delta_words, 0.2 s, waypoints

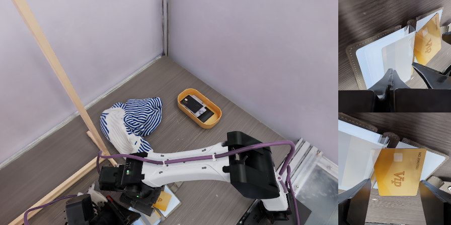R -42 723 144, -1 100 5, 40 -5 92, 61. L -102 728 96, 42 74 53, 57 -66 48, 0. Camera 759, 0 84 54, 100 0 0

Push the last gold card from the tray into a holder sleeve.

R right 40 up 20 away 20 tipnear 6 cw 16 tipleft 12 close 22 L down 6 near 5 tipnear 2 tipleft 1 open 1
